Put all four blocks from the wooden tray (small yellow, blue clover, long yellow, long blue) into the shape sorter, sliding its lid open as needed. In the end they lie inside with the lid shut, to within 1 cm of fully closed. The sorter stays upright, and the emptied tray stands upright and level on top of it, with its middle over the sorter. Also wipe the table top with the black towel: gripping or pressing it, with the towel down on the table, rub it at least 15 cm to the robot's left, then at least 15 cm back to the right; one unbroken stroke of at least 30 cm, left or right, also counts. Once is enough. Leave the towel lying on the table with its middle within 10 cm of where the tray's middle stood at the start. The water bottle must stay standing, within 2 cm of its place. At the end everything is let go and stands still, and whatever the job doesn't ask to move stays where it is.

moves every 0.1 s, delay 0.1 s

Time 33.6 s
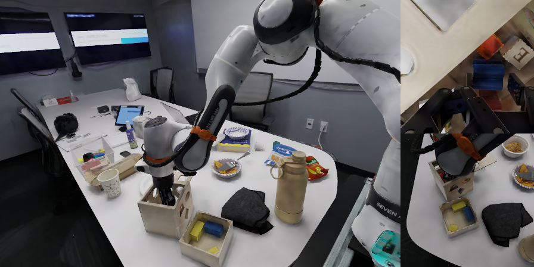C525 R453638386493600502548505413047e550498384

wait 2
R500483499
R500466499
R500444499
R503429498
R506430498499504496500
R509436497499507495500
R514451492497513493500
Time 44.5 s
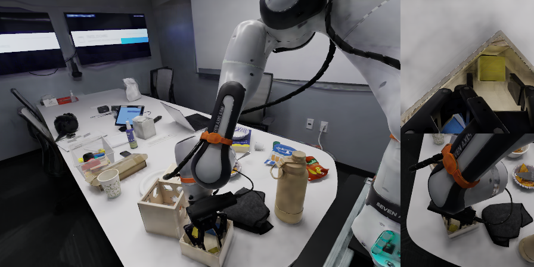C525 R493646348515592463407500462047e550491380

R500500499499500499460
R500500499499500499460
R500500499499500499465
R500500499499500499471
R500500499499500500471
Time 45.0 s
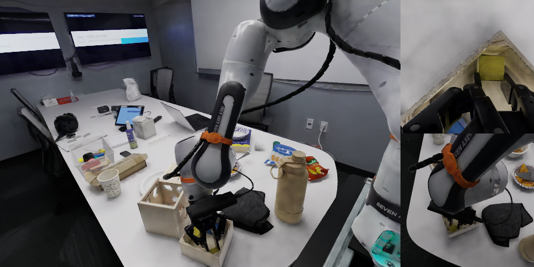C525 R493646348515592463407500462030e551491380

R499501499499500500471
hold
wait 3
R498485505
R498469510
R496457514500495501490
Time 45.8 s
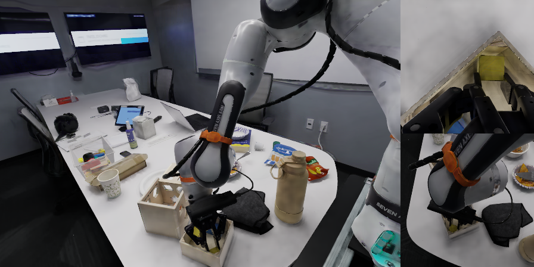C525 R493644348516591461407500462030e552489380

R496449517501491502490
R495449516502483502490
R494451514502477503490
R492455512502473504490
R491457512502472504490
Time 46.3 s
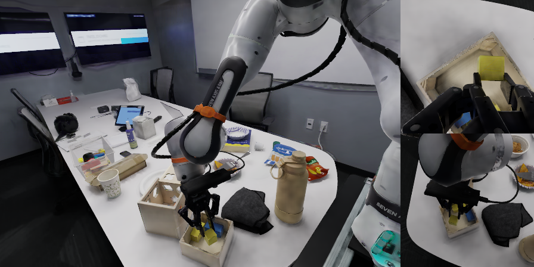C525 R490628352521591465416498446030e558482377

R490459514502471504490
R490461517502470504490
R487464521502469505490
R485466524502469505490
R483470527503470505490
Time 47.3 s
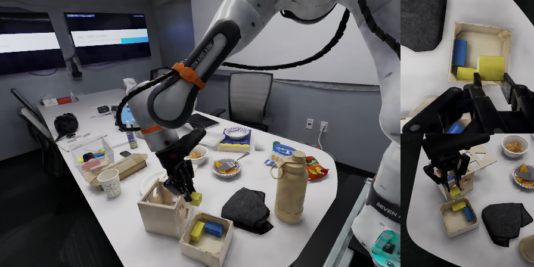C525 R479604366531594486473495404030e559477372

R470499528502469504490
R470501529502469504490
R469502530502469504490
R469503530502469504490
R476504522502478502490
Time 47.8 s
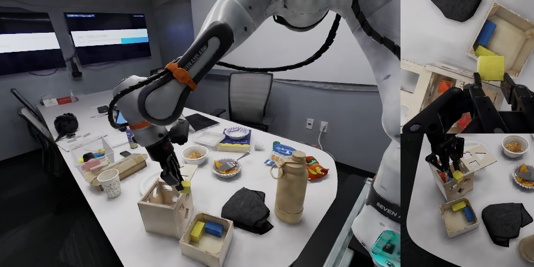C525 R470603376530596499509496400030e556480373

R478503520502480502490
R479503519502480502490
R479503519502480502490
R483503515502485502490
R484503513502487502490
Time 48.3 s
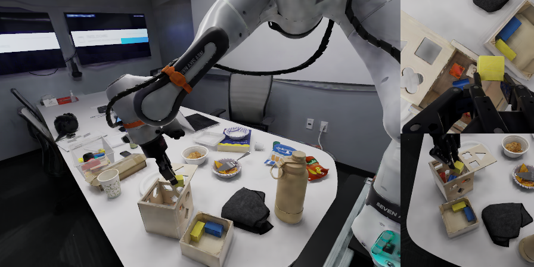C525 R465602382527596505530497405030e554483375

R485504512502488502490
R485503512502488502490
R485504511502488502490
R486504511502488502490
R486504511502489502490
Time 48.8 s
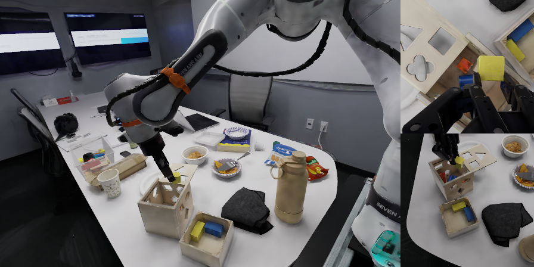C525 R462602385525596508540497408030e553484375

R486504510502490502490
R487504507502492502490
R489504505502494501490
R490504503502495501490
R491504503502496501490
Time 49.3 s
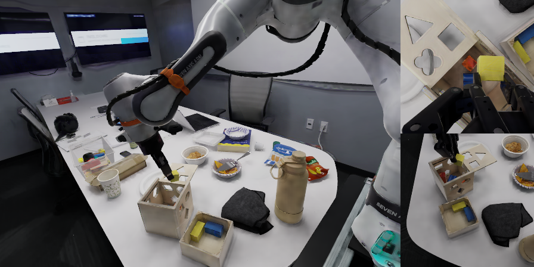C525 R461602386524597510545498411030e553485376

R492504503502496501490
R493504503502497501490
R494504503502497501490
R495504502
R496503502
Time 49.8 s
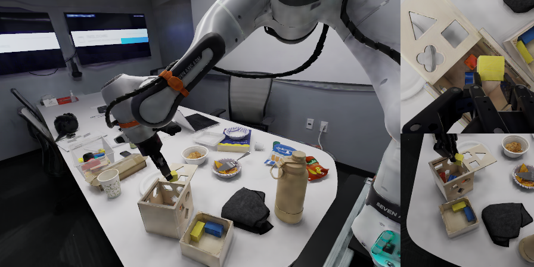C525 R460602387524596512548499412030e552485375

R497502501
R498501501
hold
hold
hold
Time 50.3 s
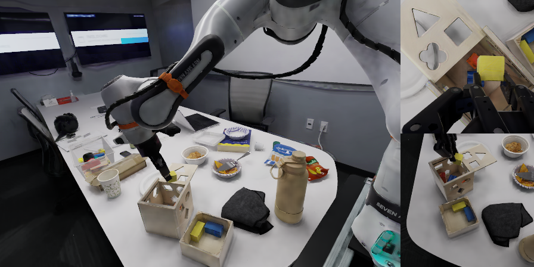C525 R459603387523596513549500413030e551486375

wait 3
R500513500
R499525501
R499540500
R499549499
R499543497
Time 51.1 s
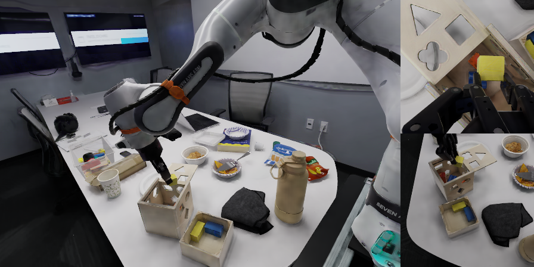C525 R459611388523597513550500413030e549489377

R498542497
R496538498501503500490
R495534500501504500490
R494531500501504500490
R494527500501504500490
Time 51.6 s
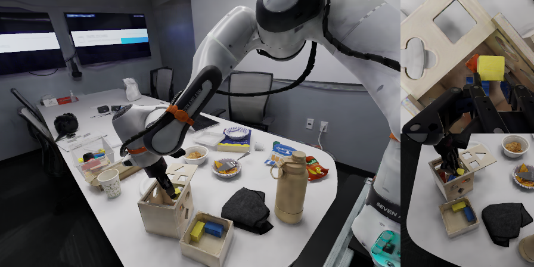C525 R460625387523597512550498414030e546496379

R494523500502503501490
R495519500502503501490
R495515499502503500490
R496512499502503500490
R496511500502503500490
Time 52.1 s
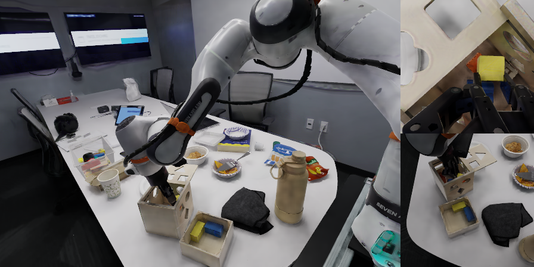C525 R459632387523597511551498414030e544501380

R496511500502503500490
R498508499502503500490
R500505499502503500490
R499503499502503500490
R499501499502503500490
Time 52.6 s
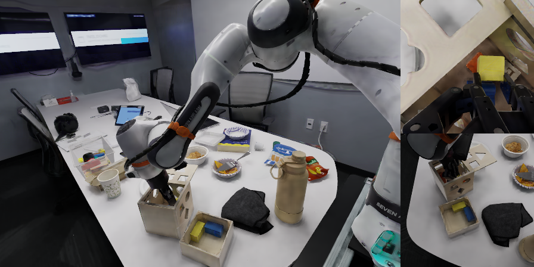C525 R459634387523597512551498414030e543502380

R499501499502503500490
R499501499502503500490
R499501499502503500516
R499501499502503500516
R499501499501503500516
R499501499501502500509
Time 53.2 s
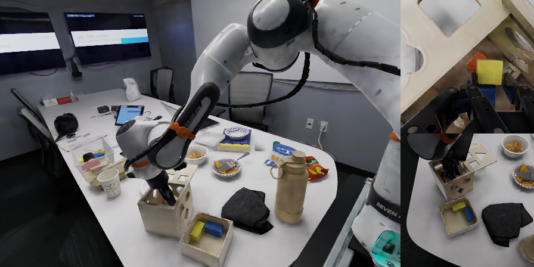C525 R459635387523597512549499413045e543502380

hold
hold
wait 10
R501482500
R501465500
R501443500
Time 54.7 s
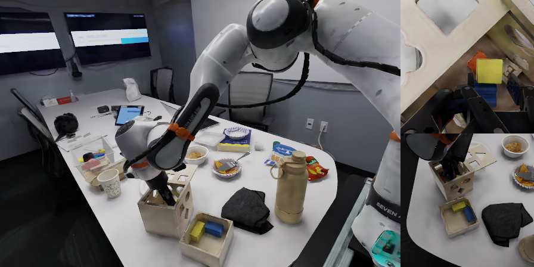C525 R458634387522597513548501412046e543501379

R505425500
R515423497502507501500
R526429494505513503500
R543457489507517504472
R557482484508519504472
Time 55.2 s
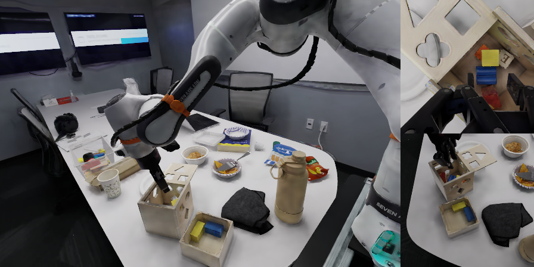C525 R456611388519597516540508409043e549490376

R556500483506517504475
R558509482506517505484
R557512484508518506493
R550509488509516506500
R549509485509517507500
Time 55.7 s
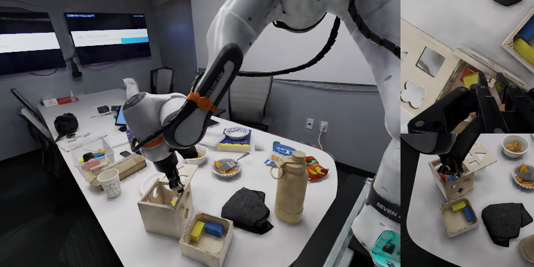C525 R472615382517596520519517403018e555479372

R548511481508518508500
R540509484506515507500
R536510481504518507500
R531510479503521508500
R526512476502522509500
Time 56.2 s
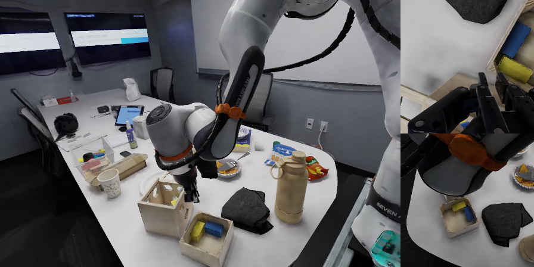C525 R484621375514597521495522403018e558475369

R522512476501521508500
R519509478501518507500
R513503486501512505500
R510501489501510505500
R509500491501509505500
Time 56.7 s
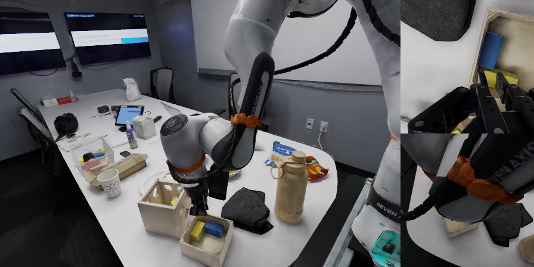C525 R489627368512598518474521406018e557475368

R509501492501509504500
R509501492501508504500
R508500492501507503500
R507500492501506503500
R507500492501506503500
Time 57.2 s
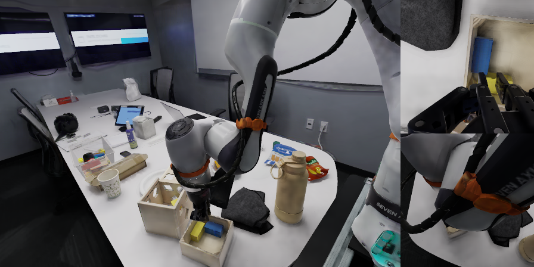C525 R491629365510598517464519409018e557475367

R507500493501506503500
R506499495501504503500
R505498497501502502500
R505497499
R505496500
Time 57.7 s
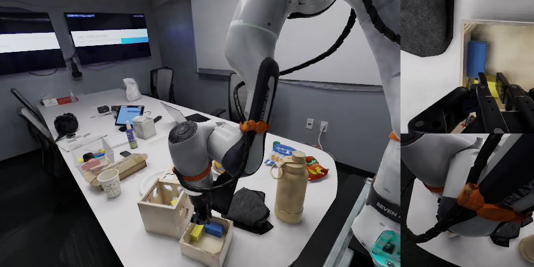C525 R491630363509598517460519410018e556475367

R504496500
R504496499
R504495500
R504495500
R503496501
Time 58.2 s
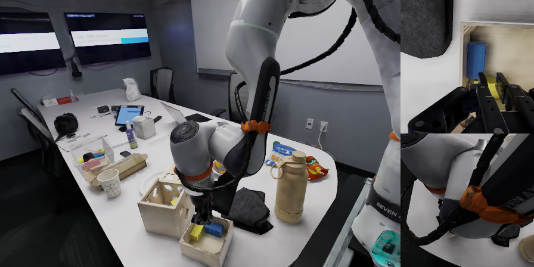C525 R492630363508598517459519411018e557474366

R501497501
hold
hold
hold
hold
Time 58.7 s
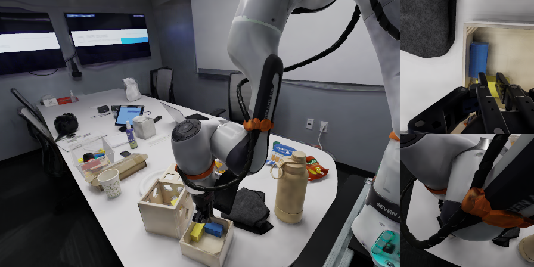C525 R493629363508598518459519411018e557473365

hold
hold
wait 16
R501509501505501497500
R502520502510501495500
R503530504515501492500
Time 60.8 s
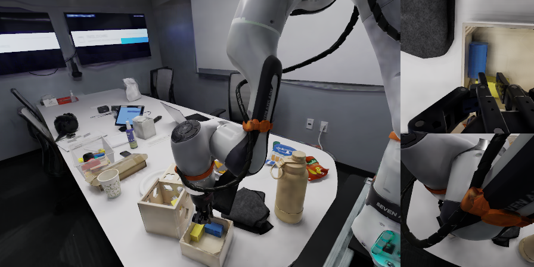C525 R493630363509598520459522411018e554475365

R502536503518502491500
R500536504518502491500
R498534505518502492500
R497524506513501494500
R497515507508501497500
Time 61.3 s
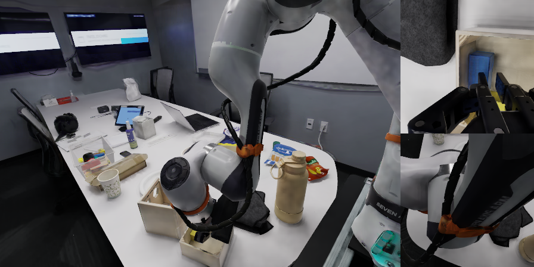C525 R494642363519590538462543418018e544483362

R498507508505501499500
R500501510503501500500
R501498508
R502499506
R501500500
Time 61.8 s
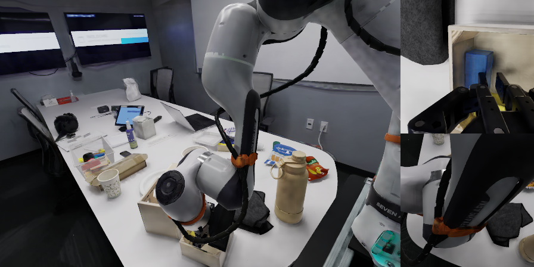C525 R493644364520589540461545420018e540487361

R500500495
R498501490
R497501487
R496502485
R496503484
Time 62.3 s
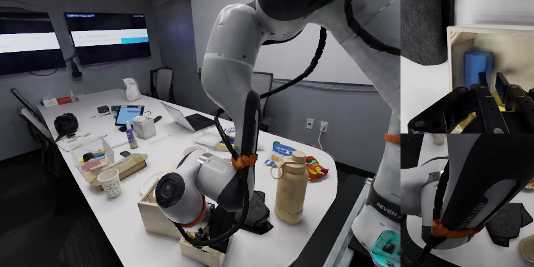C525 R493644363520589541461546420018e540487361

R496504484
R497505485
R498504489
R499505490
R500500491493501502500
